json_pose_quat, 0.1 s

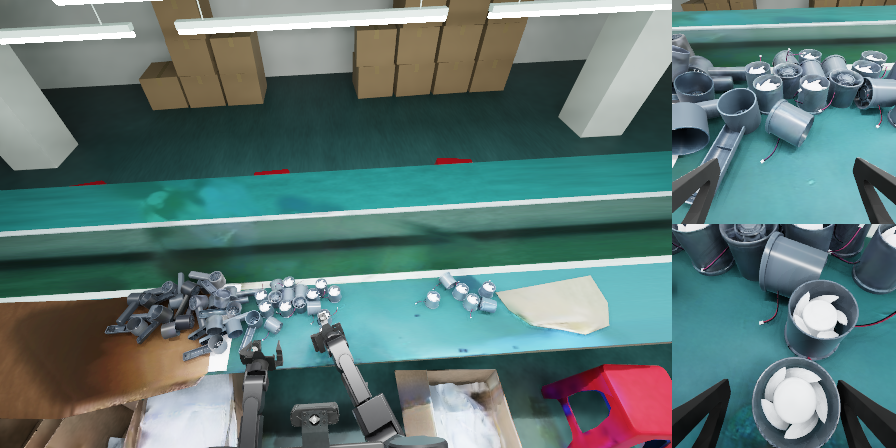R 504 6 49, 67 29 -68, 40 -92 -1, 77. L 446 222 103, 94 -2 -34, -2 -100 -2, 99. Camera -75 -53 1267, 69 -1 -72, -5 -100 -3
{"right": {"position": [0.504, 0.006, 0.049], "rotation": [0.085, -0.899, -0.183, -0.388], "gripper": 0.077}, "left": {"position": [0.446, 0.222, 0.103], "rotation": [0.000, 0.818, -0.014, 0.575], "gripper": 0.099}}

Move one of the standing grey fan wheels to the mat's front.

{"right": {"position": [0.506, 0.001, 0.044], "rotation": [0.081, -0.901, -0.182, -0.386], "gripper": 0.078}, "left": {"position": [0.446, 0.220, 0.103]}}
